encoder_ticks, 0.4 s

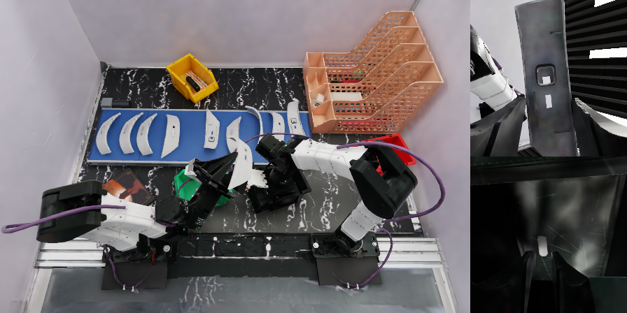R joints 45 92 51 -46 -13 -57, 169 -126 29, -13 19 -97, 97 22 -9, 17. L joints -81 72 16 86 -40 -106, 127 14 329, 75 -55 38, 11 67 73, 48. Camera -203 36 946, 49 -2 -87, -2 -100 1
2555,3100,2625,1525,1895,1403,17,1127,2862,2225,3023,1591,842,48

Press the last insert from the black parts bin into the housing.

2556,3113,2622,1539,1894,1405,17,1127,2861,2225,3023,1591,842,5
